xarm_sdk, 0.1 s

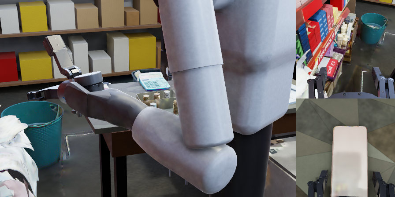R 297 -397 32, 53 -20 -82, -35 -94 0, 72. L 464 215 178, 94 -16 -29, -16 -99 2, 72. Camera -447 791 569, 63 -68 -37, -73 -68 0
right.set_servo_cartesian([297.2, -397.4, 32.1, 179.8, -34.5, -20.4])
right.set_gripper_position(841)
left.set_servo_cartesian([463.9, 214.5, 177.6, 175.4, -73.2, -4.7])
left.set_gripper_position(850)

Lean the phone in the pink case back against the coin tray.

right.set_servo_cartesian([304.1, -399.0, 23.3, 179.9, -35.0, -20.4])
right.set_gripper_position(848)
